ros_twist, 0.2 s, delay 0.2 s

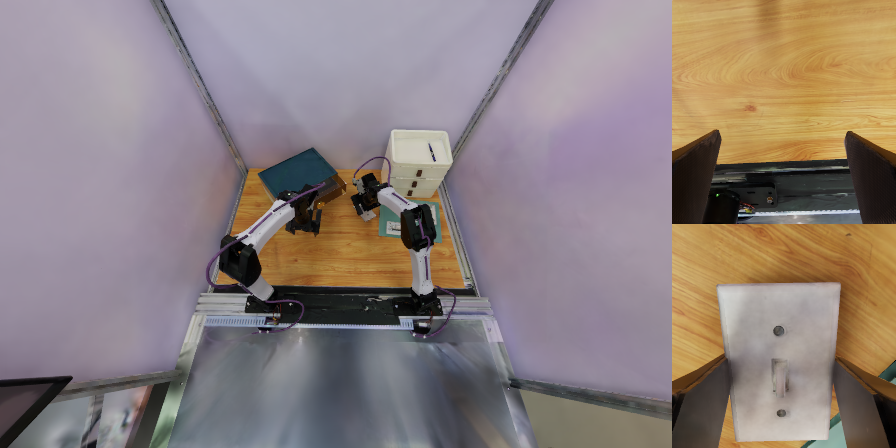R 463 -106 37, 38 24 -89, 51 -86 -1, 69. L 272 168 145, 24 -1 -97, -8 -100 -1, 85. Camera -158 25 954, 50 1 -86, 2 -100 0

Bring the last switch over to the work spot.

right_twist: {linear: {x: 0.000, y: 0.001, z: -0.001}, angular: {x: 0.02, y: -0.01, z: 0.00}}
right_gripper: {position: 0.056}
left_twist: {linear: {x: 0.000, y: 0.000, z: 0.000}, angular: {x: 0.00, y: 0.00, z: 0.00}}
left_gripper: {position: 0.085}
